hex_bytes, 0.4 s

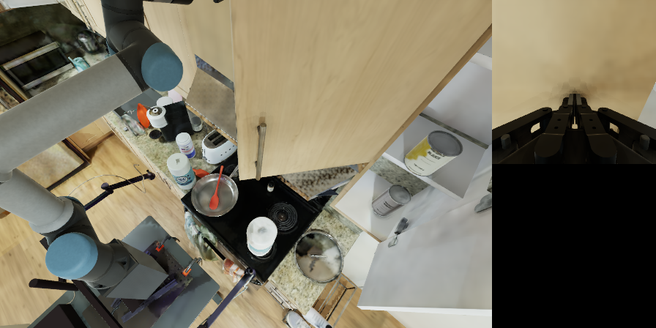R -48 252 659, 74 34 58, 62 0 -79, 1. Camera 1444, 0 85 53, 100 0 0

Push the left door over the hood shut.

80E805832800800800FFE
